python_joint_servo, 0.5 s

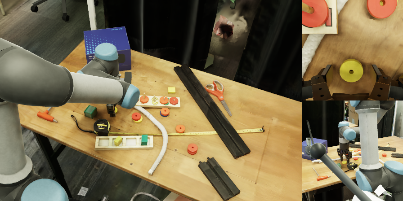R joints -194 -78 122 -134 -90 58, 489 15 24, 0 0 -100, -95 -30 0, 55. Camera -304 -407 1033, 64 21 -74, 31 -95 0
arm.servo_j([-3.387, -1.355, 2.129, -2.341, -1.574, 1.017])
arm.gripper.move(0.055)

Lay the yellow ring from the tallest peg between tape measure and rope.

arm.servo_j([-3.386, -1.444, 2.074, -2.205, -1.574, 1.019])
arm.gripper.move(0.060)
